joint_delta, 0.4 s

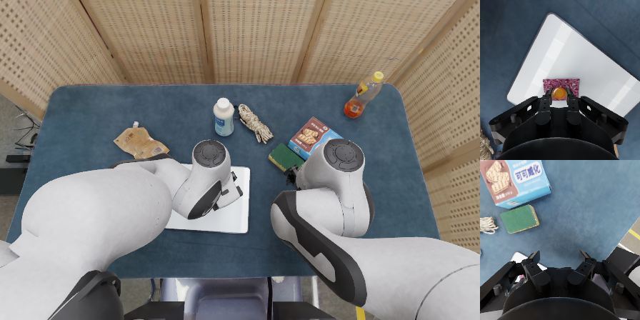R joints 10 -7 -3 -155 0 149 21, 403 -201 135, 0 0 -100, -86 -52 -1, 85. L joints -13 21 -10 -139 10 159 72, 441 39 33, 0 0 -100, -51 86 0, 27. Camera 230 -12 877, 36 -2 -93, 0 -100 3

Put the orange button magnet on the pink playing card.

R500500500500500500500501 L499497501496501498498473
